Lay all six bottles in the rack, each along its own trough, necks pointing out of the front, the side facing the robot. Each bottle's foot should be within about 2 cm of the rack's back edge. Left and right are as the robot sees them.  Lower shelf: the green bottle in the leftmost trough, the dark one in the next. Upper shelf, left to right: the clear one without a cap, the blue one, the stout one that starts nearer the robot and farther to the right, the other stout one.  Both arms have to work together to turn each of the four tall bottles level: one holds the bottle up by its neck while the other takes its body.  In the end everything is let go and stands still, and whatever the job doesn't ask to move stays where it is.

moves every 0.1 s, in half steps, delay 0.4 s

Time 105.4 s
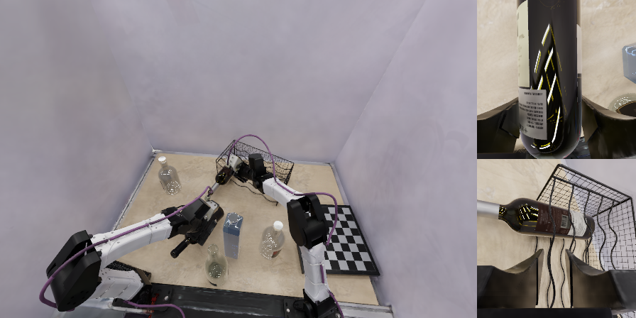C546 R498686408438546564544453577033 L460701335517591538583507445074

L513452509509496491490
L513452509509498491490
L513456509510498493490
L511468508506498495490
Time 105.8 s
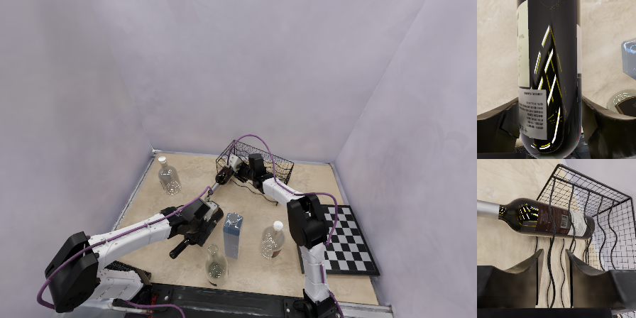C546 R498686408438546564544453577033 L459701333517591537583507445074

L504486505
L496502500
L493510499
L494508501
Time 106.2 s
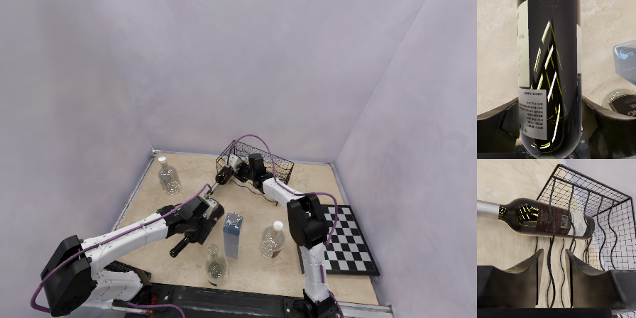C546 R498686408438546564544453577033 L461695334520589540583506445074

L497508504
L497506504
L499506503
L499506503
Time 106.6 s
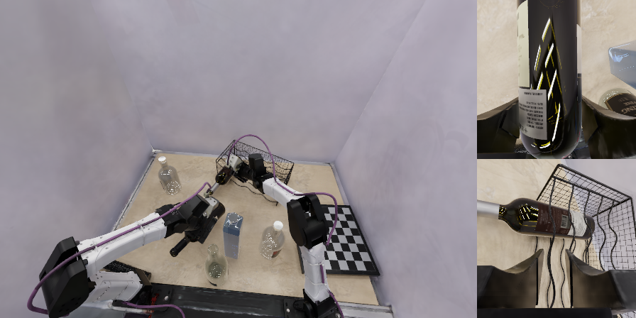C546 R498686408438546564544453577033 L461694334521589540584505446074

L499506503
hold
hold
hold
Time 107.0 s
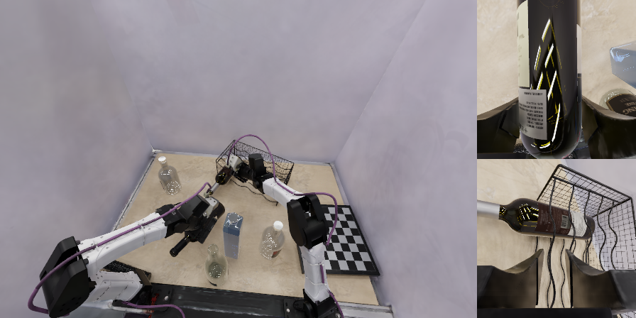C546 R498686408438546563544453577033 L461694334520589541584506446074

R494504505
R486508512
R477510522
R468514531
R463526534499502498500
R463548529496502495500
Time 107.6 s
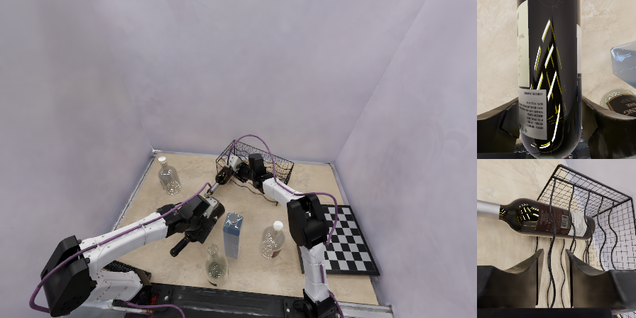C546 R498686408438546563543453577033 L461694334520589540584506446074

R467556523493502495500
R471550523493504495500
R482544518496504495500
R488538512496504497500 L498502496
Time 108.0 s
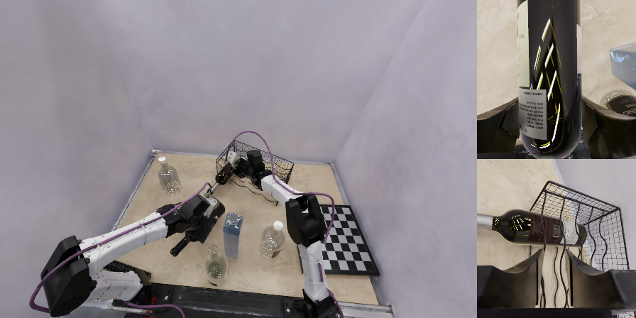C546 R496682412437543565544451575033 L461694335520589541584506446074

R492536506496504497467 L498502496
R492536506496504497467
R493536508496504497478
R498528514501504497495
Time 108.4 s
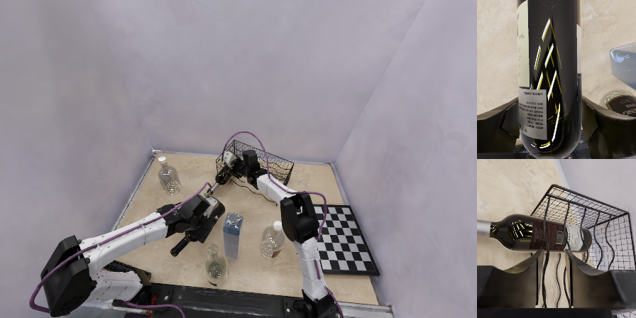C546 R492686414437545564543451576033 L461694335520589541584506446074

R498528514501504497495
R497528512501504497495
R498526510
R498526505
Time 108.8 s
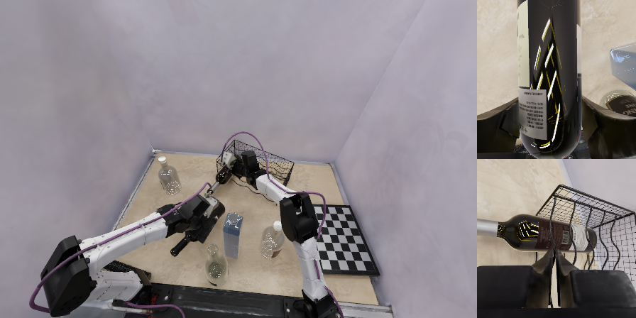C546 R491687413437546563543453577005 L461694335520589541584506446074

R499526498
R501526493496498495496
R502526490493498495496
R501526488493498495496
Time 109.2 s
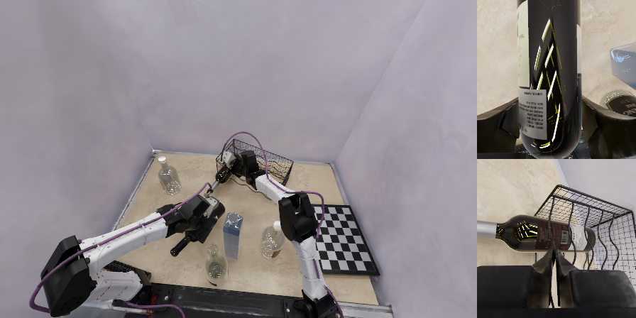C546 R491687416438544565545452575005 L461694335520589541584506446074

R502520490493498495496
R502514490493498495496
R502508490493498495496
R502504490493498495496
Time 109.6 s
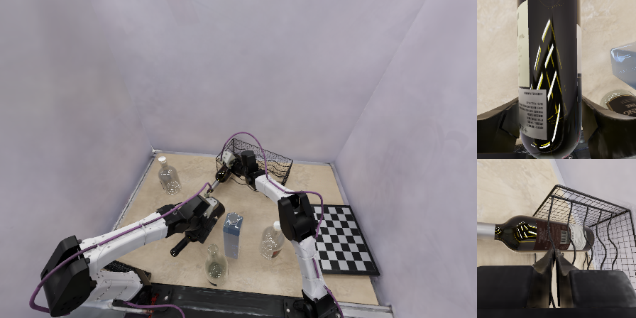C546 R491687416438543566545451574004 L461694335520589541584506446074

R499504485494498496496
R497504481494498496496
R493504472494498496496
R489504463494498496496
R482506449494498496496
R477508435492496497496
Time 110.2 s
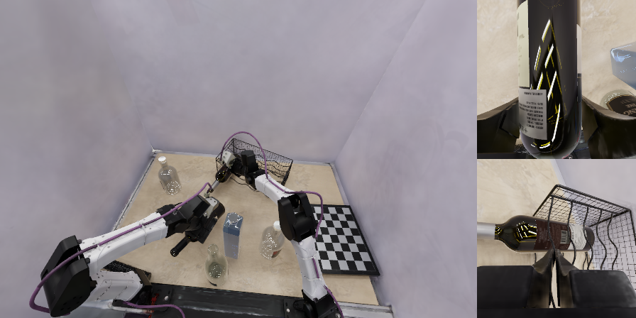C546 R491687417438543566545451575004 L461694335520589541584506446074

R470508421490494498496
R462506409486492498496
R457508403484490499496
R454510402482490500496
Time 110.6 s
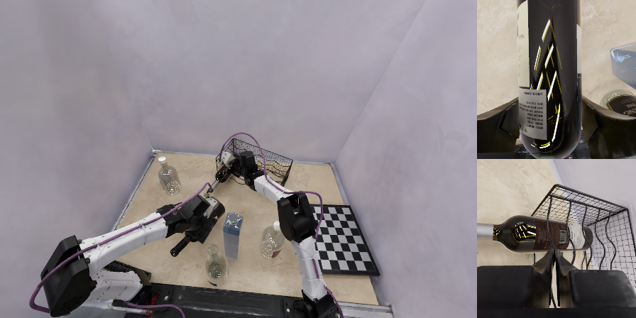C546 R491687416441542569547448572004 L461694335520589541584506446074

R453508400483490502496
R453508399481490503496
R453510400481492503496
R453510405479492503496
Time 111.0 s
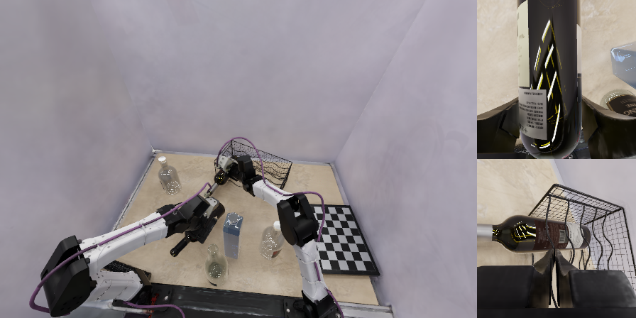C546 R489687411442541570546445570004 L461694334520589540584506446074

R461510416479492503496
R464510422480490505496
R468512425478490506496
R470512425478490506496
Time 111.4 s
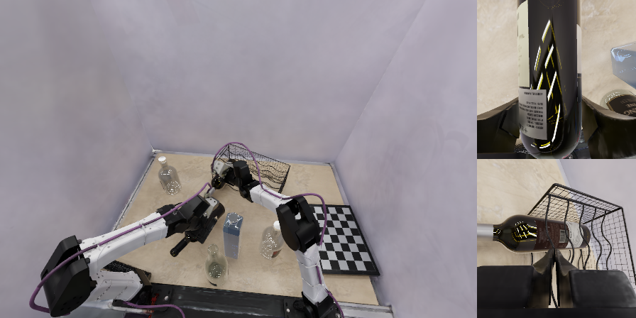C546 R486687405443541571545444569004 L461694334520589540584506446074

R470514425478490506496
R469516424478490504496
R472520429478490504496
R475524434478490504496
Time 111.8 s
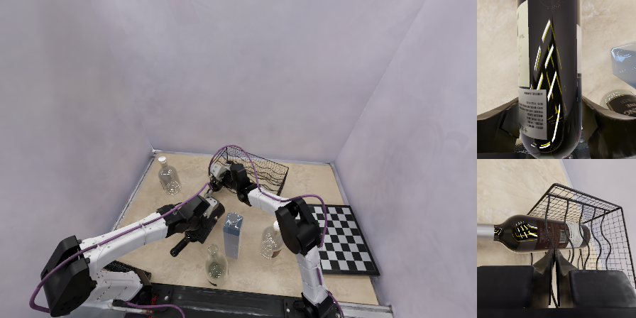C546 R483687400443541571545444569004 L461694334520589540584506446074

R476526438478490504496
R477526440478490504496
R477526440478490504496
R477528440475490503496
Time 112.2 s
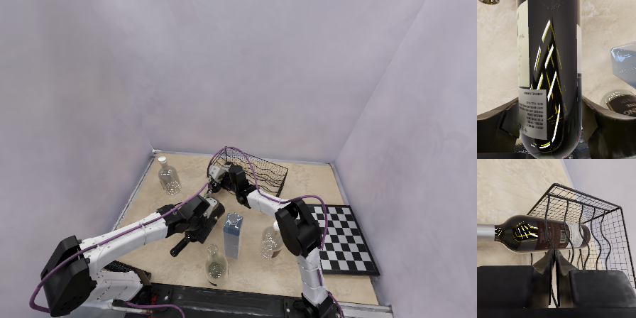C546 R482687398443541571545443569004 L461694334520589540584506446074

R477526440475490503496
R477526440475490503496
R478526442475490503496
R481524452479492503496
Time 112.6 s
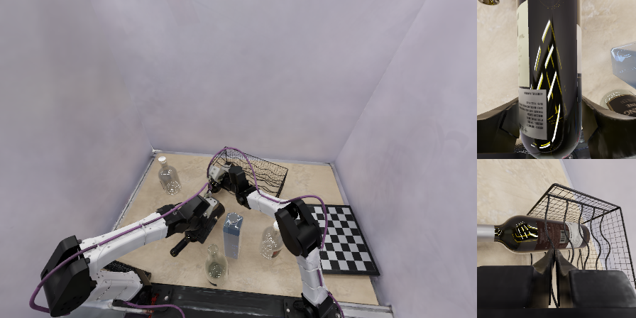C546 R482687398443540572546443568004 L461694334520589540584506446074

R487524464481492503496
R491524469483494502496
R493524472483494502496
R494524474484494499496
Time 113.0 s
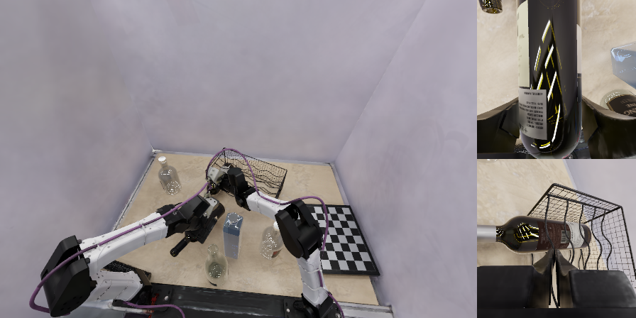C546 R480687395442541570546445570004 L461694334520589540584506446074

R494524474484494499496
R495522476486494498496
R495524476486494498496
R496522478488494497496
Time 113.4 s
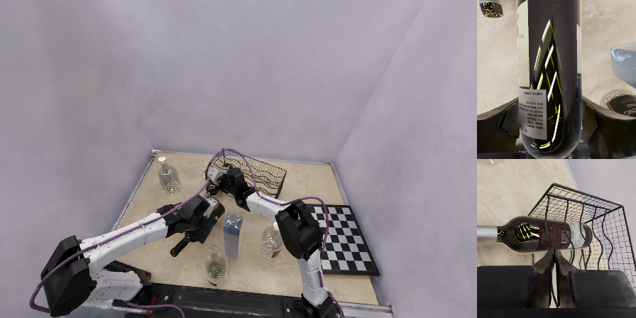C546 R479687394441541570546446570004 L461694334520589540584506446074

R498522483489496496496
R500522487492496497496
R501522488494496496496
R502522490494496496496
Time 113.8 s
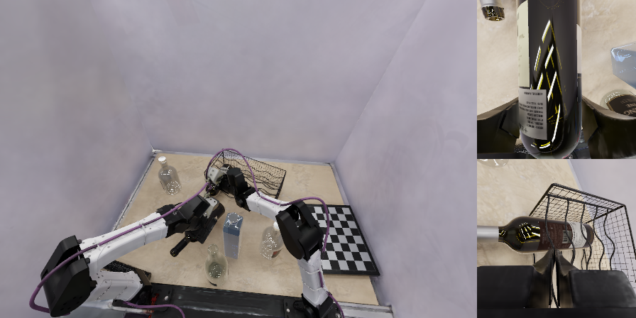C546 R479687393440542568546449572004 L461694334520589540584506446074

R500522491494498496496
R501522493496498495496
R501522493496498495496
R502522495496498495496
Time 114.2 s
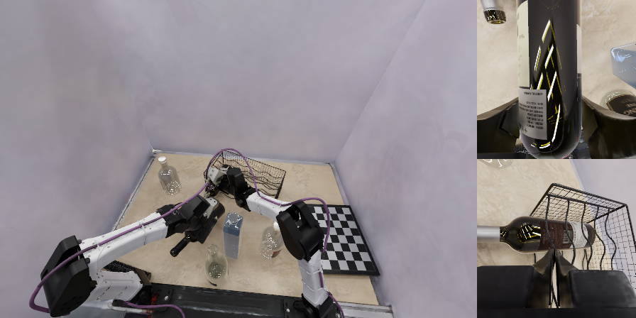C546 R478687392439542567546450574004 L461694334520589540584506446074

R502522495496498495496
R501522493496498495496
R501522493496498495496
R502522495496498495496
R502522495496498495496
R501522493496498495496
R501512497496498495496
R500500500496498495496
R500502500496498495526
R500502500496498495526
R502500504498500496523
R506486517505504497500
R506484522506504499500
R506484522506504499500
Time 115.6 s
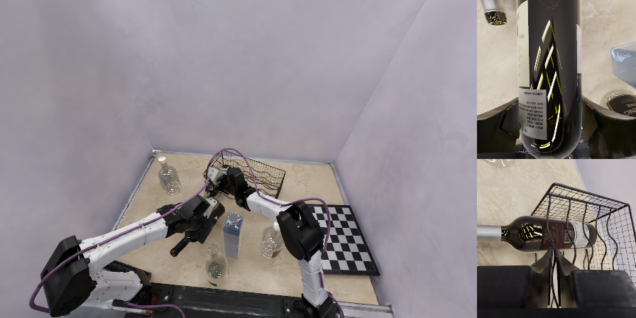C546 R478687391438544566545451575006 L461694334520589540584506446074

R506482522508504498500
R506482522509504500500
R506484522509504500500
R511482517510504502500
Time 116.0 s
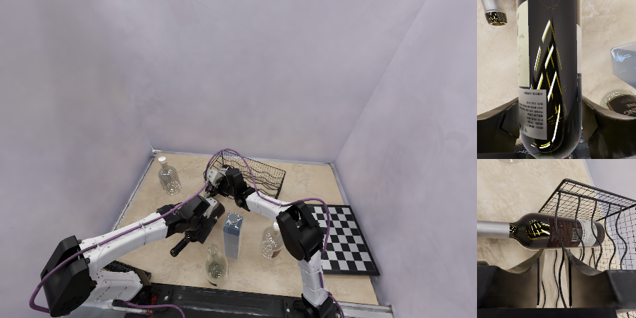C546 R478689389438548562543454578030 L461694334520589540584506446074

R514478511510504502500
R524472499510504502500
R535466490510504502500
R558456496501502502500
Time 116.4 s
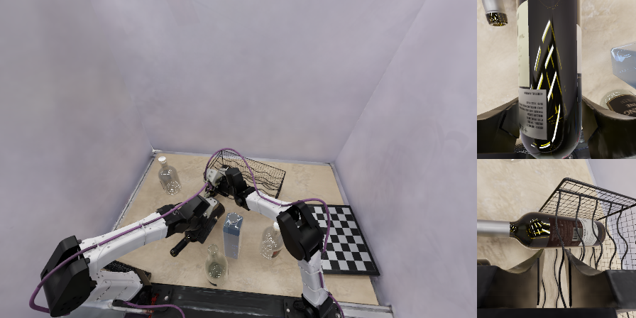C546 R478689389438549562542455578030 L461694334520589540584506446074

R574442506491502504500
R587428524482500509500
R594414538479502512500
R577392549493504517500
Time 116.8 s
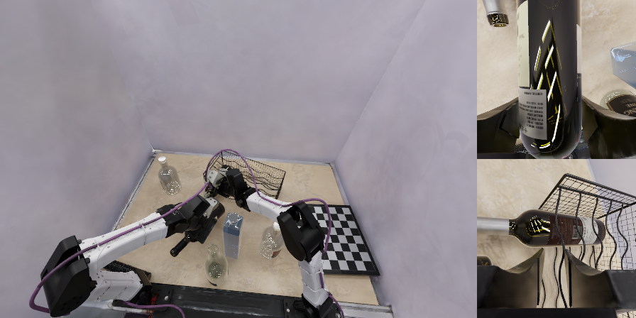C546 R479690388439549562542454578030 L461694334520589540584506446074

R578394551494504519500
R577406545489500519500
R575406553494502516500
R582420562494502516500
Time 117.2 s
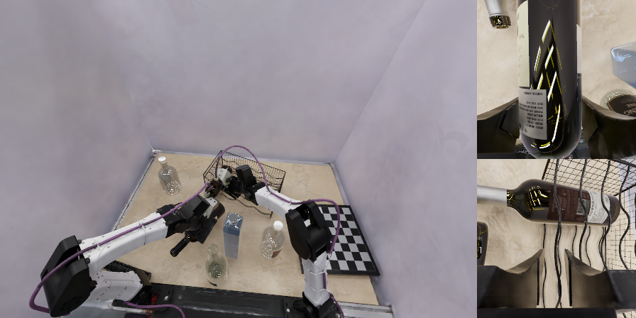C546 R491692386439562550540469586030 L461694334520589540584506446074

R586442567499506512500
R585454570503506510500
R579464566505506506500
R571470563509506505500
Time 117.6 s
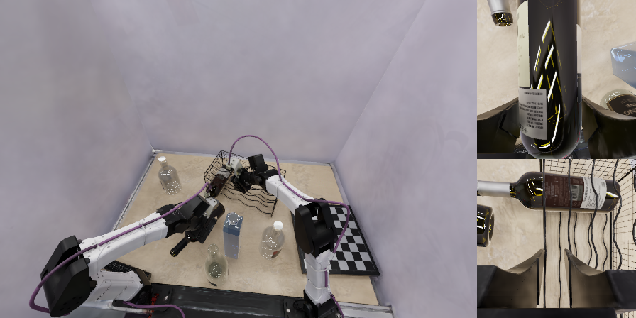C546 R499686386434566536540489591031 L461694334520589540584506446074

R560474560512506503500
R547476551513502505500
R529470541517500503500
R514466542521498503500
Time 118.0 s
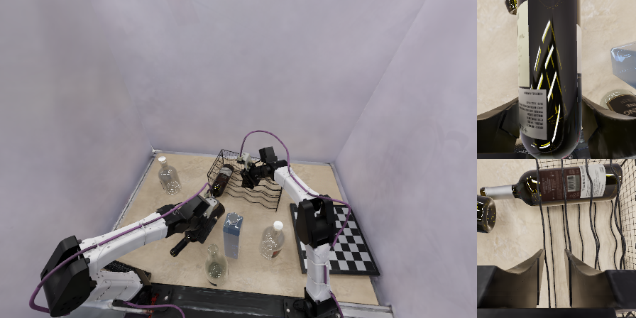C546 R508685390431566528541504591030 L461694334520589540584506446074

R506466544526500503500
R503468547528500502500
R500472549529500504500
R498474550529500504500
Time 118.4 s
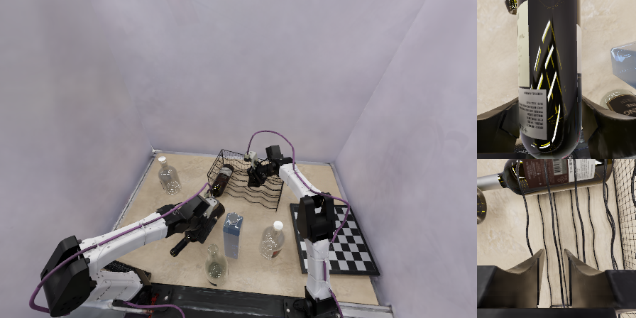C546 R515688392431568526543510590030 L461694334520589540584506446074

R500470549529500504500
R500466549529500504500
R501464548529502504500
R502462550530502503500
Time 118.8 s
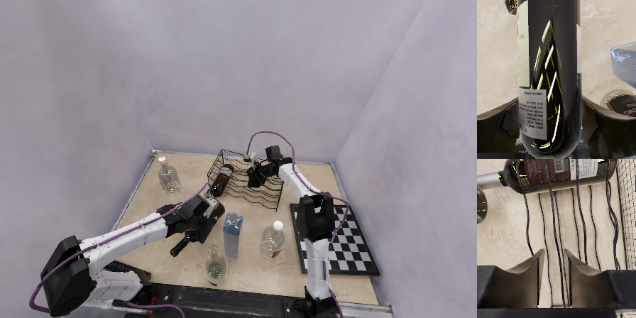C546 R515689392431568525543511590030 L461694334520589540584506446074

R502462550530502503500
R502462546528502502500
R504466540525502501500
R505470533521502501500
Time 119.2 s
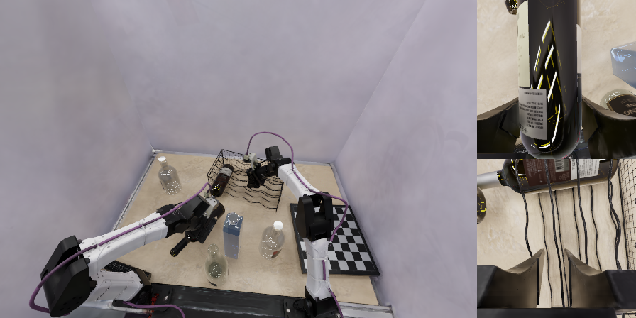C546 R514690392431568525543511590030 L461694334520589540584506446074

R506474526516502501500
R506478517512502501500
R504482509506502499500
R504484505
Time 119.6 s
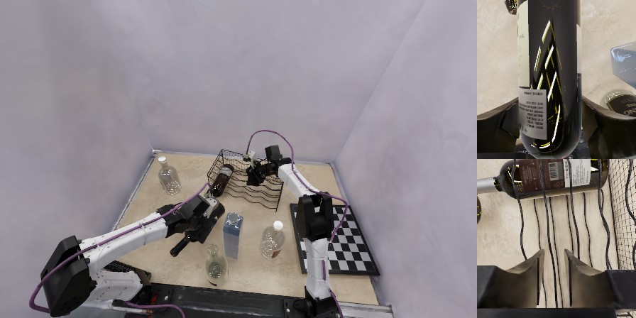C546 R514688395430566529543506590030 L461694334520589540584506446074

R504486505
R504486505
R504486505
R504488503
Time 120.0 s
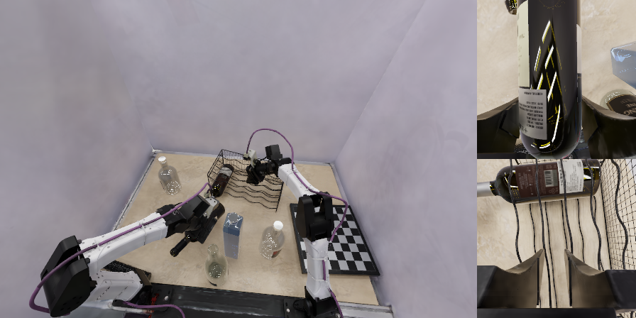C546 R513687397430564531542502591030 L461694334520589540584506446074

R504488503
R504490503
R504492503
R500494500
R497502495
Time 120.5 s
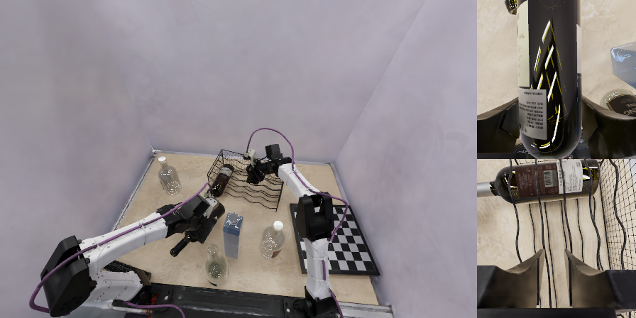C546 R513687397430564532543502590030 L461694334520589540584506446074

R494508492
R494510492
R494510492
R496510493
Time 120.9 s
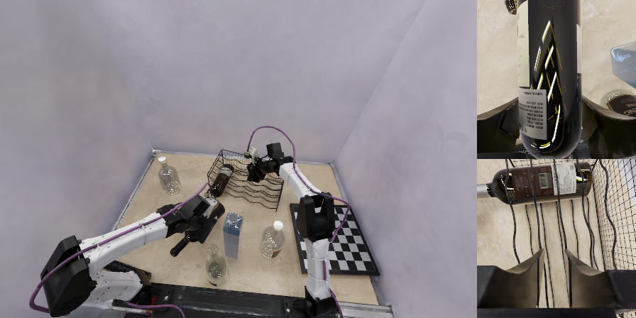C546 R515684399431564534544499590030 L461694334520589540584506446074

R496496493
R497484495
R504484498500494504500
R508486503504492507500
R513496505504488509500
R519502506505486511500
R520504508506484513500
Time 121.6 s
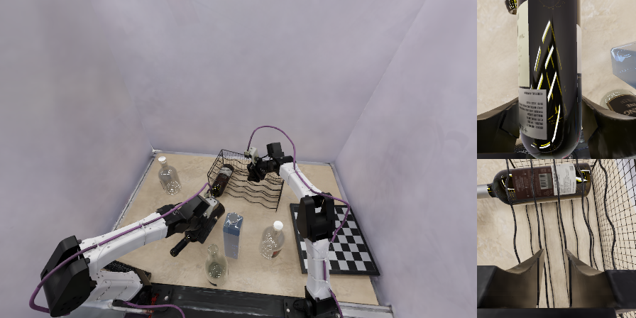C546 R515683399431564535544499590030 L461694334520589540584506446074

R516506510506482513500
R506510508503484510500
R499514507502486508500
R497528504497488508500
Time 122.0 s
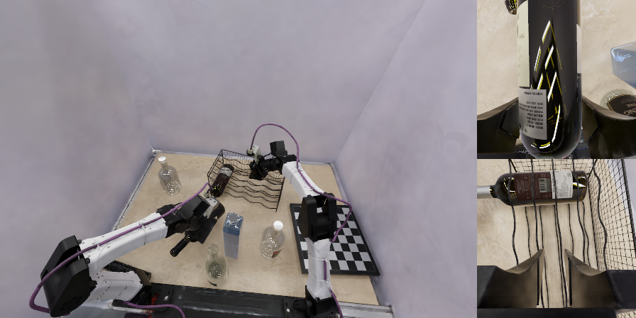C546 R517681400428560534540497591030 L461694334520589540584506446074

R496550497491490504500
R495560498488492503500
R495566498487496502500
R495562498487496502500
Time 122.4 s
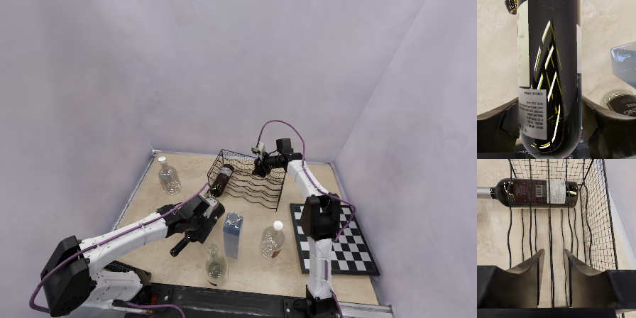C546 R519676402423554535536491593030 L461694334520589540584506446074

R495558498487498502500
R496556497487498502500
R496558495487498502500
R496558495486498503500
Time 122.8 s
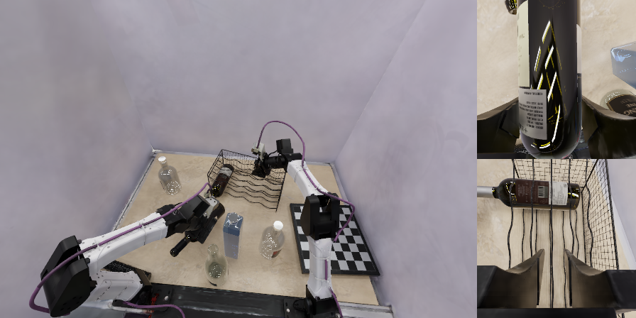C546 R519677402422553533533490594030 L461694334520589540584506446074

R495558494486498503500
R497552495486498503500
R499538494489498501500
R500516496
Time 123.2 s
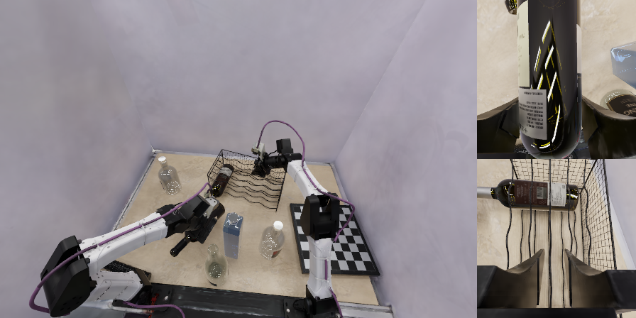C546 R519677403422552534533490594030 L461694334520589540584506446074

hold
R501490497
R501492497
R502492499
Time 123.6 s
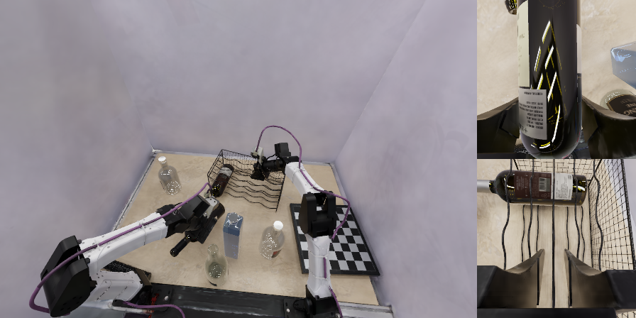C546 R518685402421554530532495595030 L461694334520589540584506446074

R502492499
R502492499
R502492499
R500492500
R500490500
R499490503
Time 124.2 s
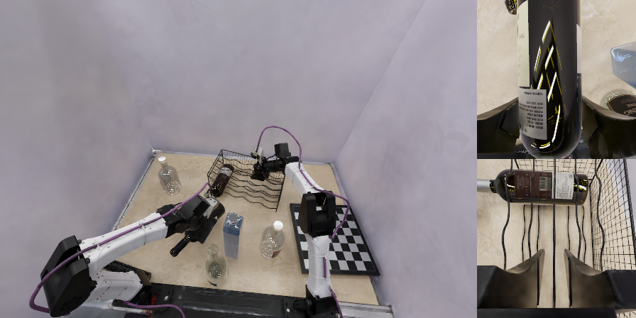C546 R518685402421554529532496595030 L461694334520589540584506446074

R499490503
R494496505
R487502509
R479510512
